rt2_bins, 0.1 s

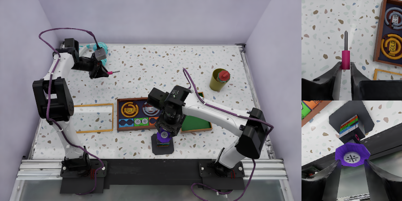R 123 -51 145, 4 -2 -100, -49 -87 0, 44. L 429 227 145, 23 -83 -51, -96 -27 2, 14. Camera -170 24 964, 48 -1 -88, 0 -100 1

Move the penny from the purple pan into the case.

0 128 128 127 128 128 128 124 128 128 128 128 128 128 255
